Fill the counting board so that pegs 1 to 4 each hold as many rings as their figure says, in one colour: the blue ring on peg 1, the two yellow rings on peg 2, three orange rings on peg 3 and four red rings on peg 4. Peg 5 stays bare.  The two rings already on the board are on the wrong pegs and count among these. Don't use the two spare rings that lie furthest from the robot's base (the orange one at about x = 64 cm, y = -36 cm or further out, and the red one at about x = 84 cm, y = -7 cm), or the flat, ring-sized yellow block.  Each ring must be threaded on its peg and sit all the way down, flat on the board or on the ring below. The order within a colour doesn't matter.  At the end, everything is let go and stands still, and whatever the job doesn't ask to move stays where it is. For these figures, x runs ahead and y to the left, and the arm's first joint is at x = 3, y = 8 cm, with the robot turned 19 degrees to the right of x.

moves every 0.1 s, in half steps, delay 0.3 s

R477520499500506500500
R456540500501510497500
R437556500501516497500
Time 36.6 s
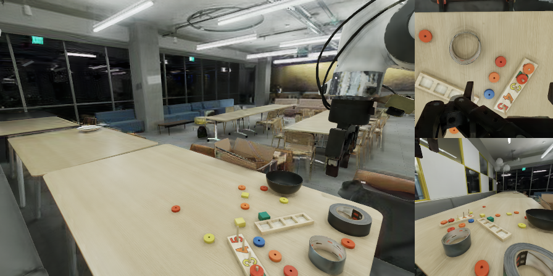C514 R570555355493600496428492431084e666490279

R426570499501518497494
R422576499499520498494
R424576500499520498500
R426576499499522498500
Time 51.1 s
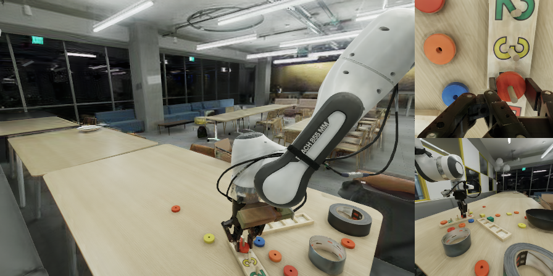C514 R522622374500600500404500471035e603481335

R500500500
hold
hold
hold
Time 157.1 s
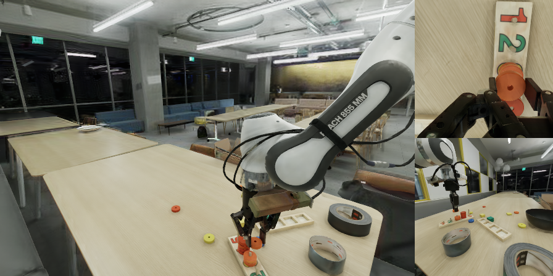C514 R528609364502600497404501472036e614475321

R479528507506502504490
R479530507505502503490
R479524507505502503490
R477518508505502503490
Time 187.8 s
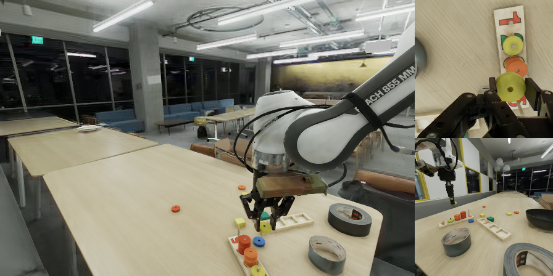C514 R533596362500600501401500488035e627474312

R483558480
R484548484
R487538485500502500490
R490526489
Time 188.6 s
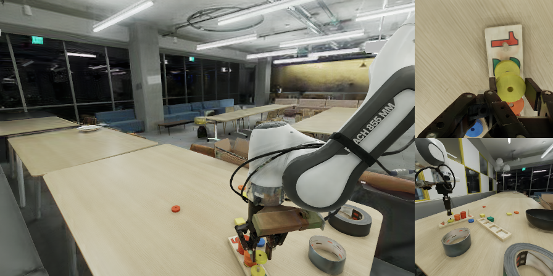C514 R529612355500600499401499483035e616475318

R496526495
R496520495
R494514496
R494510496
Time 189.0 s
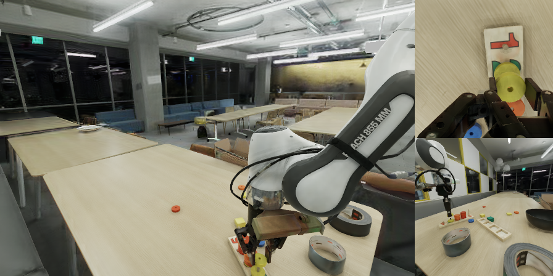C514 R529615354499600499401499483035e614475319

R495506497
R495506497
R495504497
R495504497
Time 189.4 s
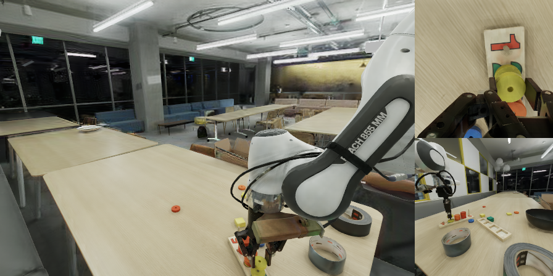C514 R529616354499600499401499483035e613476320

R496504499
R497502503
R499500504
R498498507
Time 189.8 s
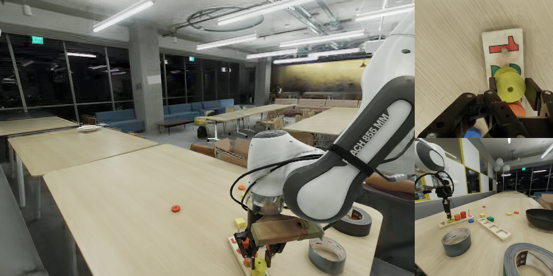C514 R529617354500600499401499484035e613476320

R497498505
hold
hold
hold
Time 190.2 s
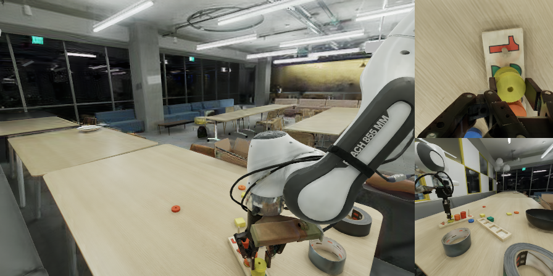C514 R529617354500600500401500485035e612476320

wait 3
R502504499
R504508499
R502508499
R502506499
hold
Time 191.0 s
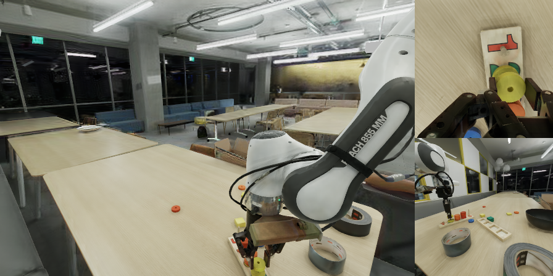C514 R528617354500600500401500485035e612476320

hold
hold
hold
R498502501
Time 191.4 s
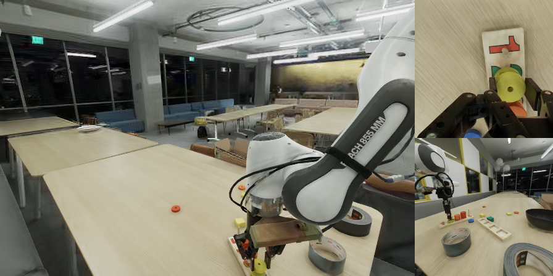C514 R529618354500600499401500485035e611476321

R499506503
R499508503
R501510502
R500510500
R500510500
R500514500
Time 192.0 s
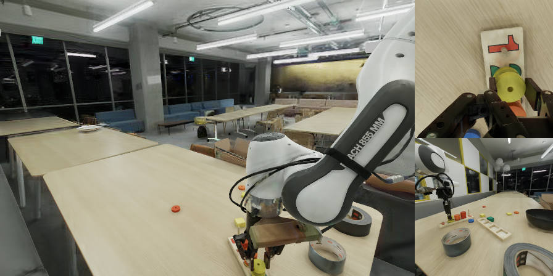C514 R528618354500600500401500485035e611476321

R501516502
R501514502
R501516502
R501516502
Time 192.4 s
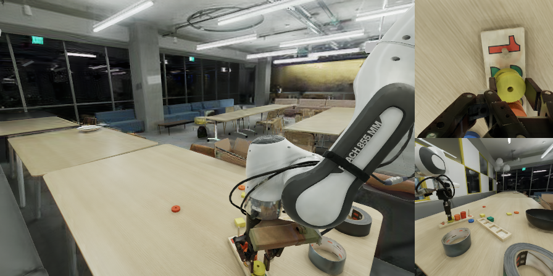C514 R528620354500600500401500484035e610476321

R500518500
R502524499
R500500500500500500490
hold
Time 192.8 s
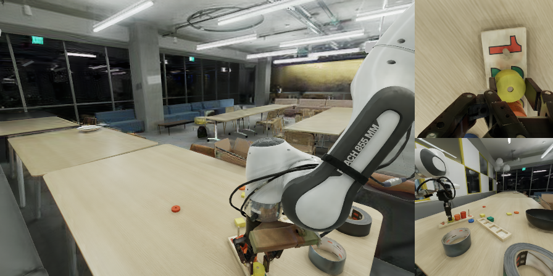C514 R528621354500600500401500484035e609477322

hold
hold
R500500500500500500517
R500500500500500500517
R500500500500500500517
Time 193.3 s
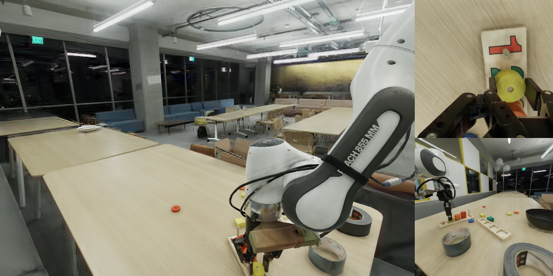C514 R528621354499600500401499484035e609477322

R500500500500500500510
hold
hold
hold
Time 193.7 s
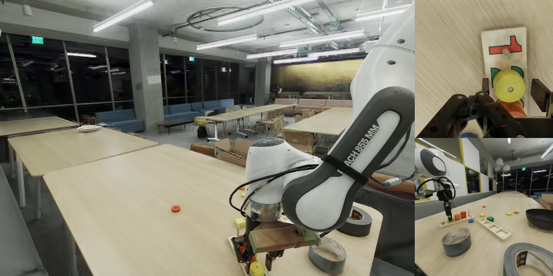C514 R528621354499600500401499484051e609477322

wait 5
R500478500
R500456500
R507444515500516500500
R516436528499530498500
R525436542497544497526
R530440551497550497526
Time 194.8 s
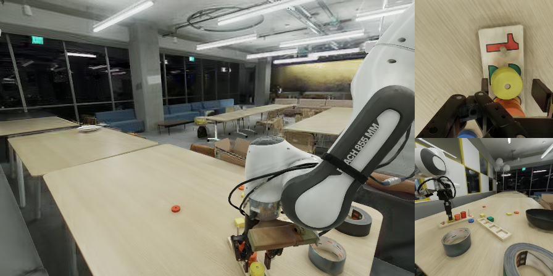C514 R527620355499600501401499484052e609477322

R530448553497552497523
R532454553495554497514
R530462551495554497505
R530468553495554497500
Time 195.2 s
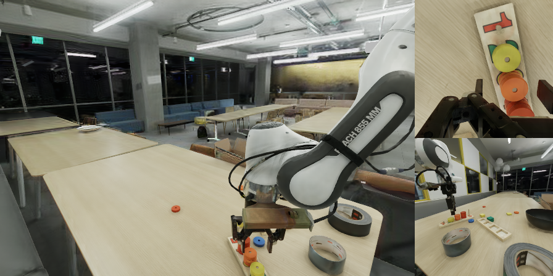C514 R528612362499600502400499503068e614475320

R528478554495554497500
R529486556495554497500
R528504552495554497500
R525520549495554497500
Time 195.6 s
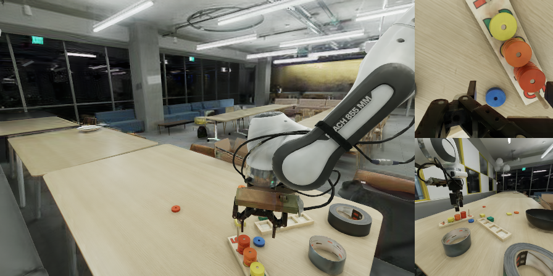C514 R531608372499600502404498529078e616475321

R520540540495554497500
R511554534495554497500
R505562528497552499500
R499564522498548501500
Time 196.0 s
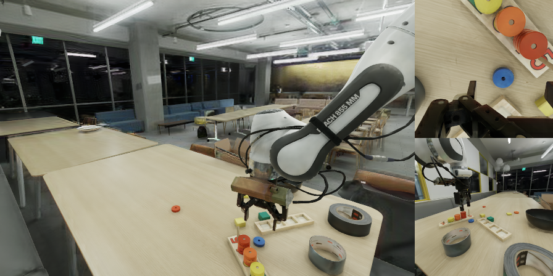C514 R535608379499600502414498550078e616475322

R497552516498538501500
R497544511500524500500
R497534509500514500500
R496528508500508500500
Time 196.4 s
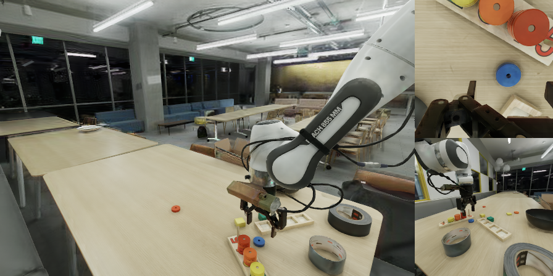C514 R537617383500600500431500572078e610477328

R498524507
R499520509
R499520509
R499520509
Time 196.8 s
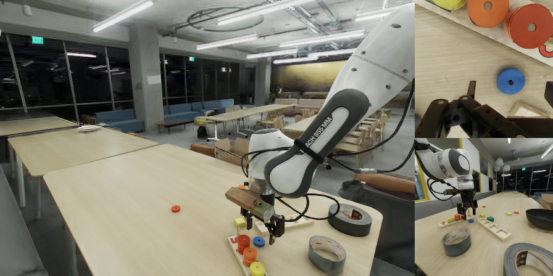C514 R537622384500600499436501577078e607479331

R500518506
R500514506
R500508506
R500502506
